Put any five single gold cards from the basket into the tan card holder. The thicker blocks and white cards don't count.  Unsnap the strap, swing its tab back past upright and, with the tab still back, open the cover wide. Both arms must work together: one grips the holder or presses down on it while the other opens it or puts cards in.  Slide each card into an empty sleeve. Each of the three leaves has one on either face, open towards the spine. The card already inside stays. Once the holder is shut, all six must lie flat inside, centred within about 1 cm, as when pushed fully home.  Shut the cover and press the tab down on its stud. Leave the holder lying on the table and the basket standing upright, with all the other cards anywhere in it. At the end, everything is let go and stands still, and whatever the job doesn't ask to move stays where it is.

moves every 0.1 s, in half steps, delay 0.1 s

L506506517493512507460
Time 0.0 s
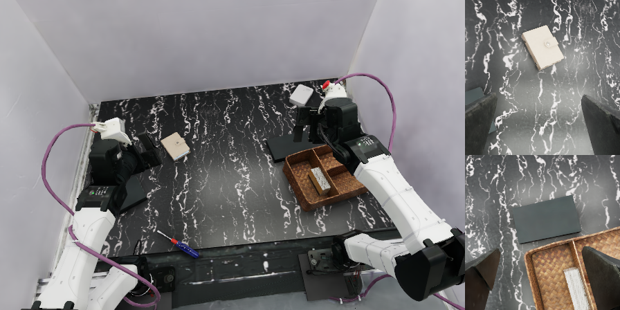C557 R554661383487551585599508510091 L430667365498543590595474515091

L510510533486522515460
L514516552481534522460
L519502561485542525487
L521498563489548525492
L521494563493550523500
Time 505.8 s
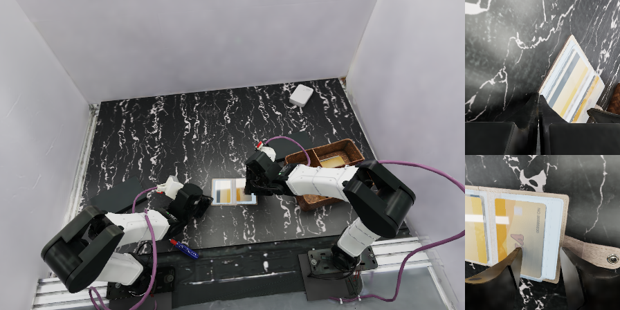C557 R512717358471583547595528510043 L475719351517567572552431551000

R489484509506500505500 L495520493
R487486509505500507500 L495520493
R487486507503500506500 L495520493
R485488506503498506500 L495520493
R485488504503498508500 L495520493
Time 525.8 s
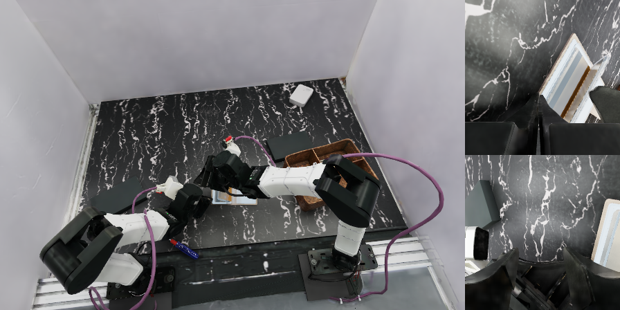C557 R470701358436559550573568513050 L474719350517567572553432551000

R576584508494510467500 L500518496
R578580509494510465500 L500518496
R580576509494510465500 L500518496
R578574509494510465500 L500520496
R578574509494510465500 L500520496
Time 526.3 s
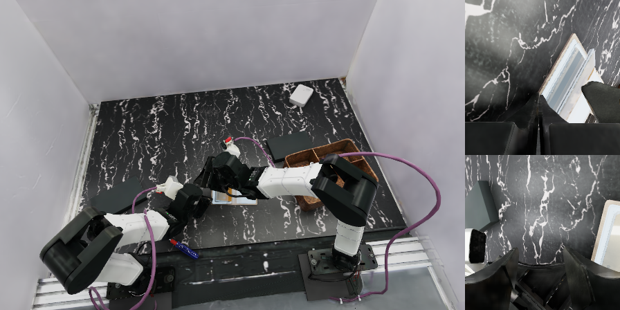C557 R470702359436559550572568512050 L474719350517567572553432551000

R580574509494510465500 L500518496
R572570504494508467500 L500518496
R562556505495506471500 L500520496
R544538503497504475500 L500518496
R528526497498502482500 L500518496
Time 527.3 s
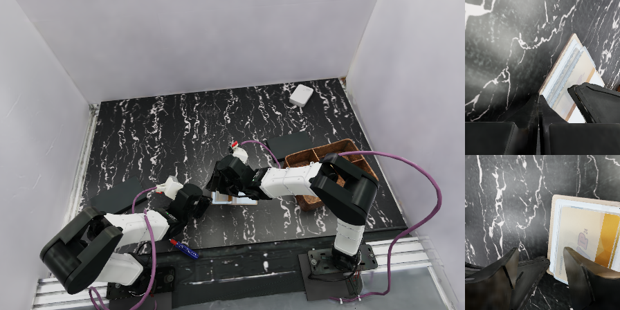C557 R479712359447569550582556508050 L474719350517567572553432551000

R498496498 L500518496
R498496498 L500520496
R498496498 L500518496
R498496498 L500518496
R498496498 L500518496
R498496498 L500518496
R498496500 L500520496
R498496500 L500520496
R498486500 L500518496
R500476498 L500518496
R502468500 L500518496
R500458500 L500518496
R498462504 L500520496
R493470505 L500518496
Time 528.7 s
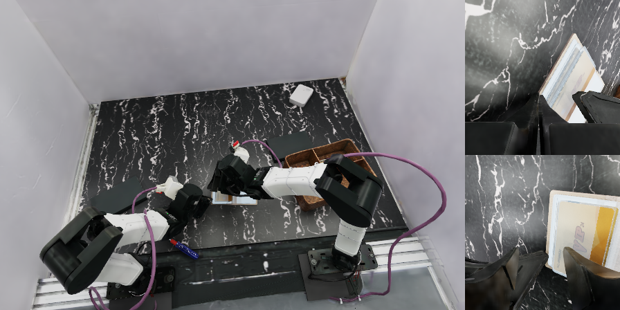C557 R481710358449570549583555508050 L474719350517567572553432551000

R491476513501502490538 L500520496
R490480521500502478538 L500520496
R491480527502504466528 L500518496
R501496530503504456500 L500518496
R522524521502504446500 L500518496
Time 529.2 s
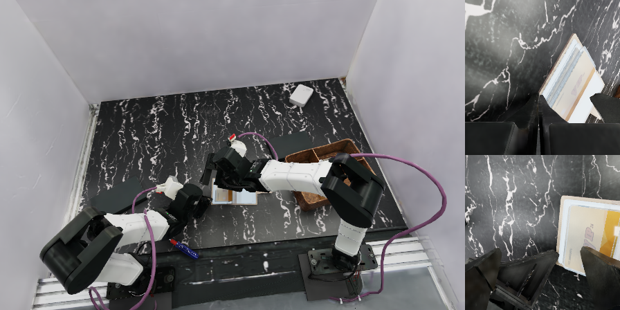C557 R479704361453573550586551506087 L474719350517567572553432551000

R533540512499502439500 L500518496
R536538506501500438500 L500518496
R534530504501498438500 L500520496
R536526504502496442500 L500520496
R538524502502496446500 L500518496
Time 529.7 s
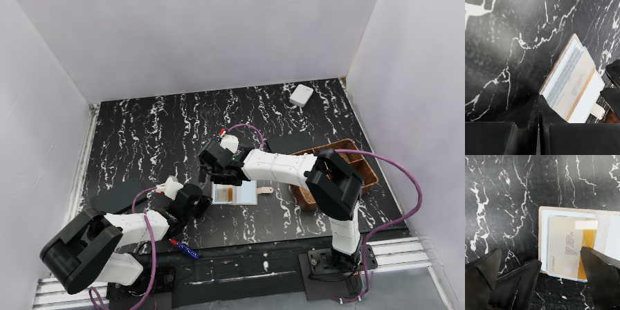C557 R482707364479584549597522504087 L474719350516567572553432551000

R538522502503496452500 L500518496
R534522502503496456500 L500518496
R530520501505494458500 L500520496
R526518501505494458500 L500520496
R522514500504494464500 L500520496
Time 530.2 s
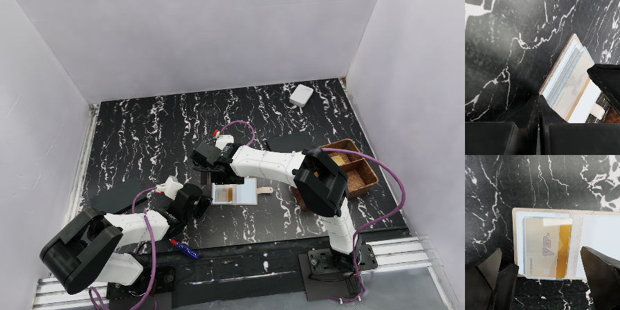C557 R487709364495587549600503505087 L474719350517567572553432551000

R516510502505494474500 L500518496
R512508501504496482500 L500518496
R508506503506496487500 L500518496
R504504502505496489500 L500518496
R502504504505496489500 L500518496
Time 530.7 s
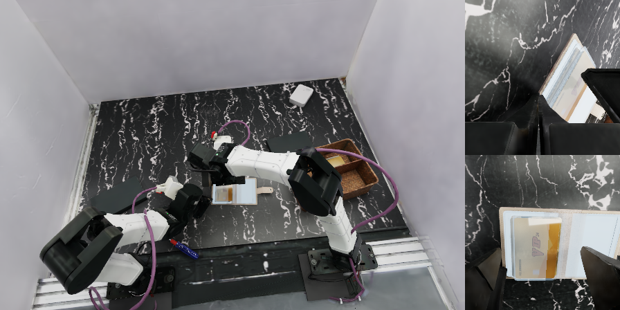C557 R489710364503587549600493507087 L474719350516567572553432551000

R500504504503498492500 L500518496
R498504504 L500518496
L500518496
L500520496
L500518496
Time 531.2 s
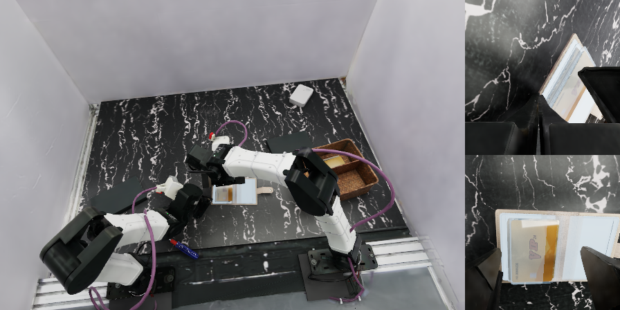C557 R489711364506586550599489508087 L474719350516567572553432551000

L500518496
L500518496
L500518496
L500518496
R498508500 L500520496
R496516500 L500518496
R496516500 L500518496
R496520500 L500518496
R494522499 L500518496
R494518499 L500518496
R498520498 L500520496
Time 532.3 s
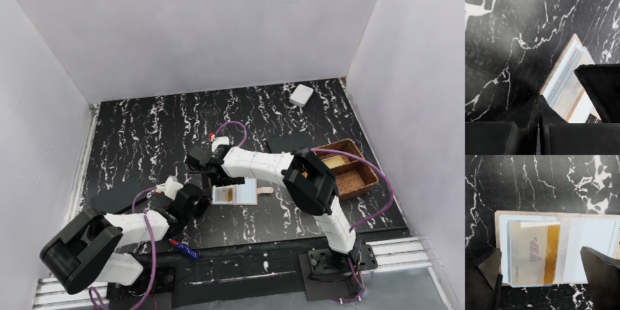C557 R489712364506586550599489508087 L474719350516567572553432551000

R500524498 L500520496
R504526496 L500520496
R507528495 L500520496
R507526495 L500518496
R504522496 L500518496
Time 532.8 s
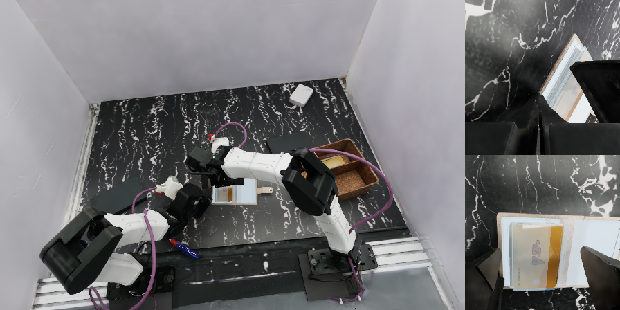C557 R489713364505586550599490508087 L474719350516567572553432551000

R504518496 L500518496
R504518496 L500520496
R504518496 L500518496
R507518495 L500518496
R507516495 L500518496
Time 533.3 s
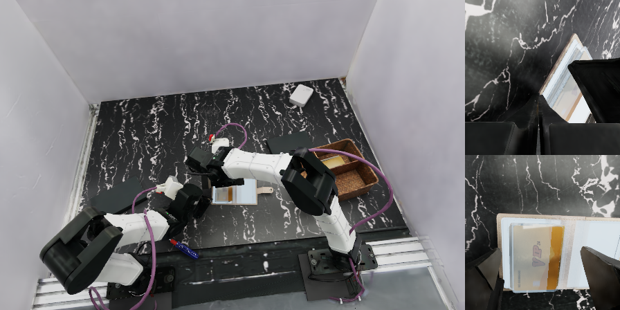C557 R489715364505586550599490508087 L474719350516567572553432551000

R502510496 L500518496
L500518496
R496498500 L500518496
L500518496
L500518496
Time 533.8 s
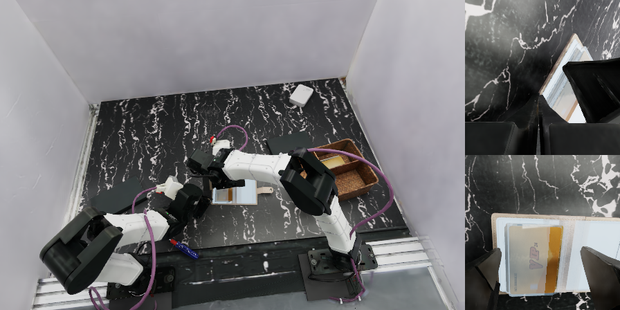C557 R489716364505586550599489508087 L474719350516567572553432551000

L500518496
R504498498 L500520496
R508498499 L500518496
R512498499 L500518496
R514496500 L500518496
R512492501 L500518496
R512488501 L500518496
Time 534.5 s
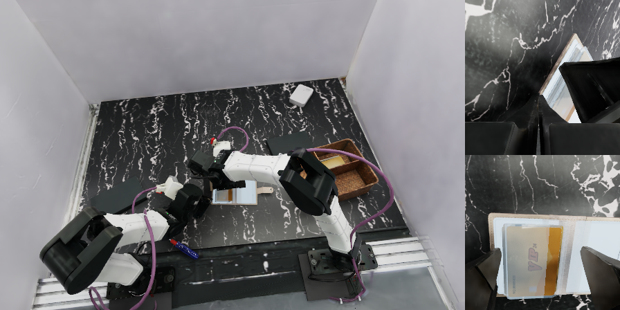C557 R490718364505586550599490508087 L474719350516567572553432551000

R512484501 L500518496
R512484501 L500518496
R512484501 L500518496
R512484501 L500518496
R510486501 L500518496
R510486501 L500520496
R508486499 L500520496
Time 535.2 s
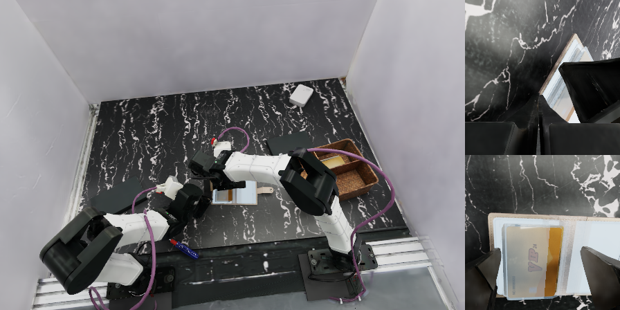C557 R490717364504586551599490508087 L474719350516567572553432551000

R506490497 L500520496
R506496497 L500520496
R506502499 L500520496
R504504498 L500520496
R504504498 L500520496
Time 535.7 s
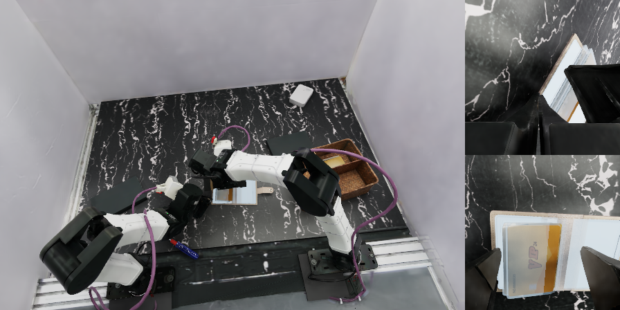C557 R490715364504586551599491508087 L474719350516567572553432551000

R502504498 L500520496
R502504500 L500520496
L500520496
L500520496
L500520496
L500520496
R498502500 L500520496
R496502500 L500520496
R492502499 L500520496
R490502501 L500520496
R490502501 L500520496
R490504501 L500520496
R490506501 L500520496
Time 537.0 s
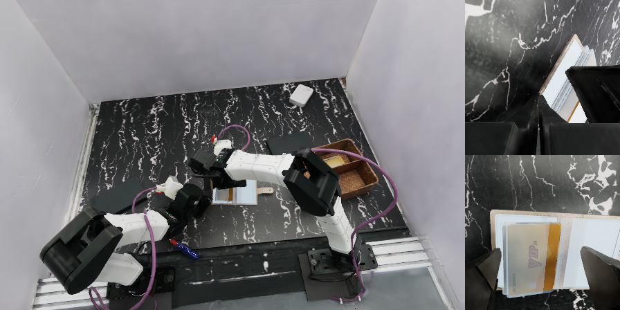C557 R490715363504586550599491508087 L474719350517567573553432551000

R488506501 L500520496
R490508501 L500520496
R492508503 L500520496
R494506503 L500520496
R496502504 L500520496
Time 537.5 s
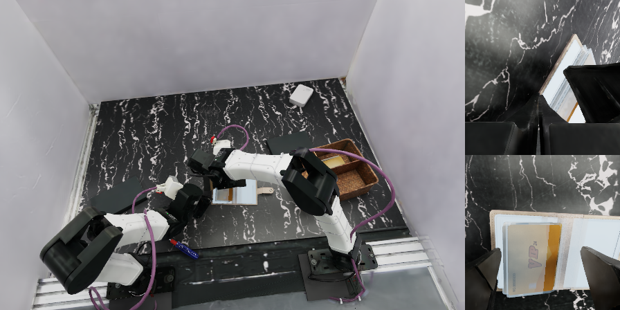C557 R490716363505587549599489509087 L474719350517567573553432551000

R496500502 L500520496
R498498504 L500520496
R498498504 L500520496
R498498504 L500520496
R496498502 L500520496
R496498502 L500520496
R498498504 L500520496
R498498504 L500520496
R498498504 L500520496
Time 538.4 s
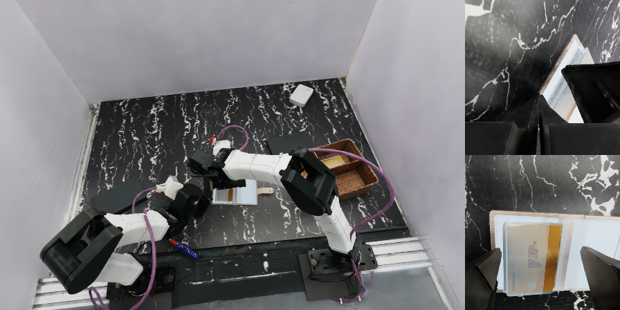C557 R490716363505587549599489509087 L474719350517567573553432551000

R498498502 L500520496
R498498502 L500520496
R498494504 L500520496
R498490502 L500518496
R498490502 L500518496
R498490502 L500518496
R498490502 L500518496
R498490502 L500520496
R498490502 L500518496
R498490502 L500518496
R498490502 L500520496
R498492502 L500520496
R498492500 L500518496
R500494500 L500518496
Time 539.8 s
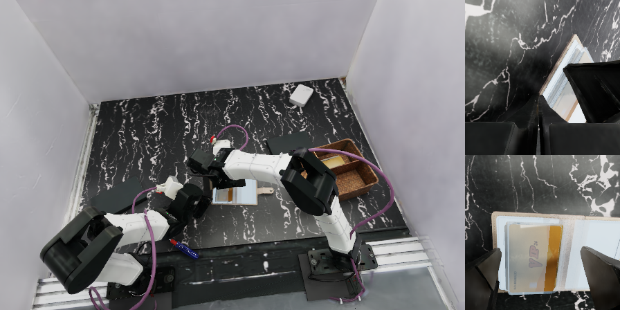C557 R490715364505587550599489508087 L474719350516567573553432551000

R500496500 L500518496
R500496500 L500520496
L500518496
L500518496
L500518496
L499526494494498501500
R502498500 L499526494494498501500
R506498501 L499526494494498501500
R510498499 L500520496
R512498499 L500520496
R514502498 L500520496
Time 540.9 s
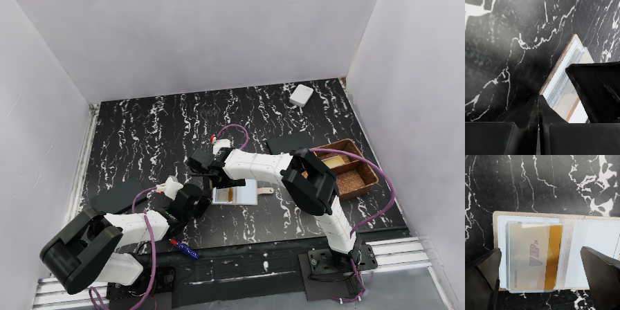C557 R490714364505586550599490508087 L474719350516567572553432551000

R519510496 L500520496
R519516494 L500518496
R517518496 L500520496
R510514499 L500520496
R508512499 L500518496
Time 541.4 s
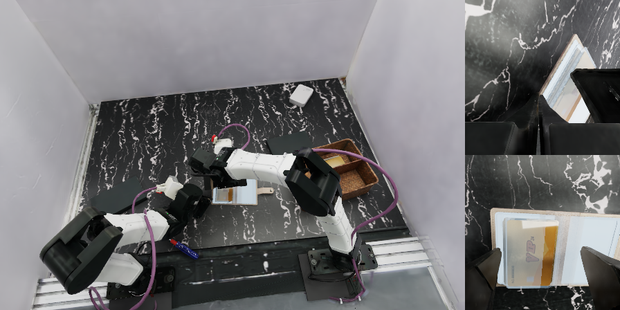C557 R491713363505586550599490508087 L474719350516567572553432551000

R508512499 L500518496
R508512499 L500520496
R508512499 L500520496
R504508500 L500518496
L500518496
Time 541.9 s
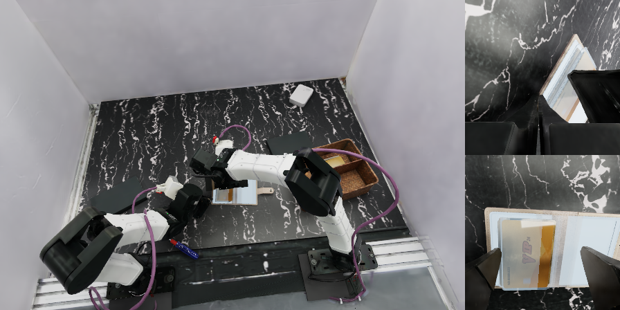C557 R492715363505586550599490508087 L474719350516567572553432551000

L500518496
L500518496
L500518496
L500520496
R498502498 L500520496
R494504499 L500518496
R492504499 L500518496
R490506499 L500518496
R488506499 L500520496
R490506499 L500520496
R490506501 L500518496
R490504501 L500518496
R490506501 L500518496
R490506501 L500520496
R492506501 L500518496
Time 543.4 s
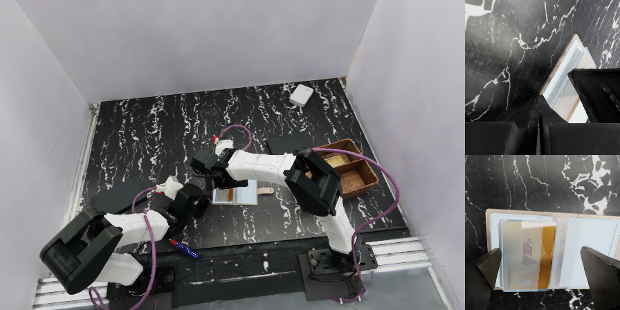C557 R491714364504586551599490508087 L474719350516567572553432551000

R494508499 L500520496
R500510498 L500520496
R502510496 L500518496
R502506498 L500518496
R502500498 L500520496
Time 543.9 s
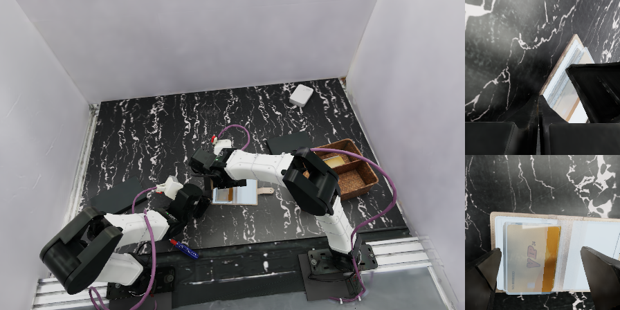C557 R490716364505586550599490508087 L474719350516567572553432551000

L500518496
L500518496
R506500499 L500518496
R508500499 L500518496
R512500499 L500518496
R516502498 L500520496
R514502498 L500518496
R513500495 L500518496
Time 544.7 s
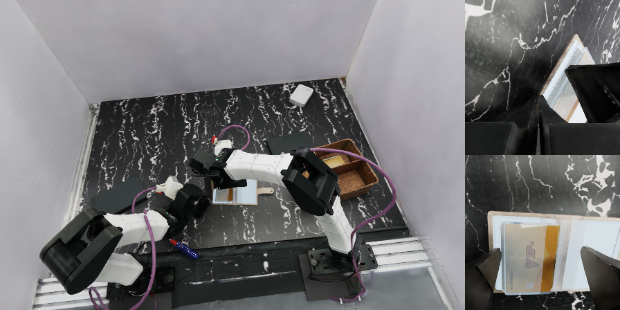C557 R491716364506587550599489508087 L474719350516567572553432551000

R508498497 L500520496
R508498497 L500520496
R508498497 L500518496
R508496499 L500518496
R508498499 L500518496
R508496499 L500518496
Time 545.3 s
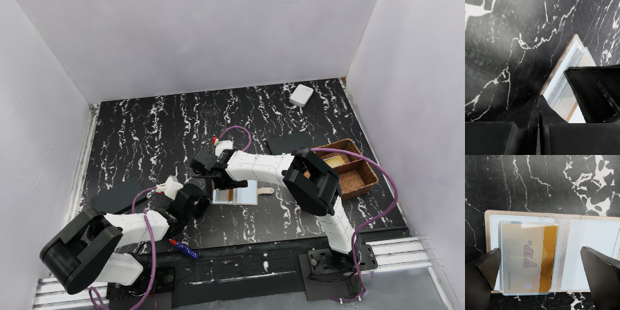C557 R492716363505586550599490508087 L474719350516567572553432551000

R506496499 L500520496
R506496499 L500518496
R504496498 L500520496
R504496498 L500520496
R504498498 L500520496
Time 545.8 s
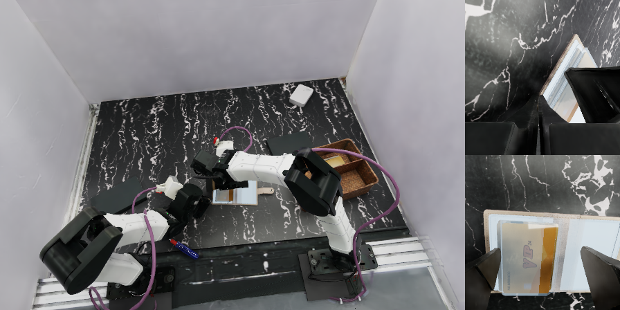C557 R492716363504586550599490508088 L474719350516567572553432550000

R504498498 L500520496
R504498498 L500520496
L500520496
L500520496
L500520496
L500520496
L500520496
L500520496
R502498498 L500520496
R504494500 L500520496
R504490500 L500520496
R504486500 L500520496
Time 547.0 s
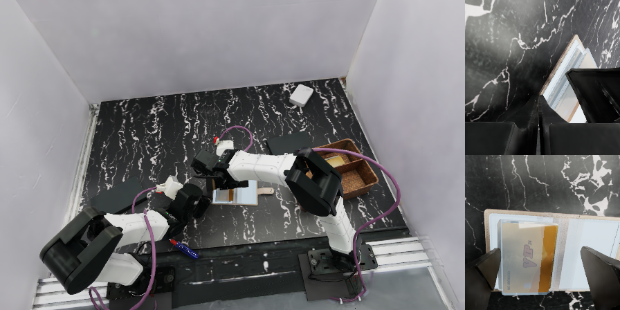C557 R492715363504586550599491508088 L474719350517567573553432550000

R506484501 L500520496
R508484501 L500520496
R506488501 L500520496
R506492501 L500520496
R504498500 L500520496
